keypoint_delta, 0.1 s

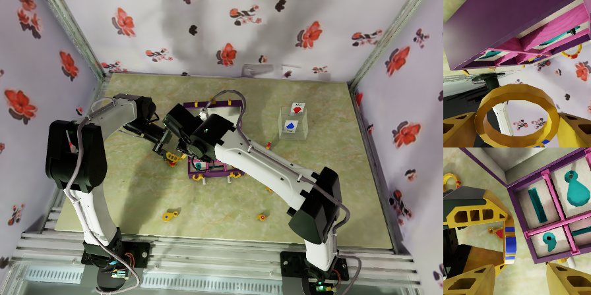R -78 613 324, -22 89 40, 91 34 -26, 37. L -118 671 349, 84 47 -27, 45 -32 84, 60. Camera 784, 1 88 47, 100 -1 0

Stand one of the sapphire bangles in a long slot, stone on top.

R494499501488490507494498506 L498498501502488501513483506
